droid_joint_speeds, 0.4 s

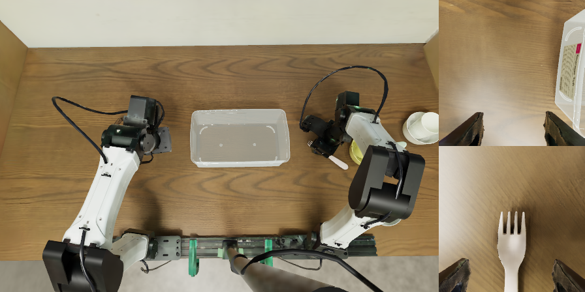R joints -12 107 67 -47 -4 -66, 328 -311 41, 4 6 -100, 80 -60 -1, 59. L joints -9 78 64 -56 0 -14, 297 208 172, 33 -4 -94, 10 -99 8, 46. Camera 33 30 922, 32 0 -95, -1 -100 0

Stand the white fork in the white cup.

[0.01, 0.09, -0.11, 0.20, 0.00, 0.03, 0.36, 0.00, 0.00, 0.00, 0.00, 0.00, 0.00, 0.51]
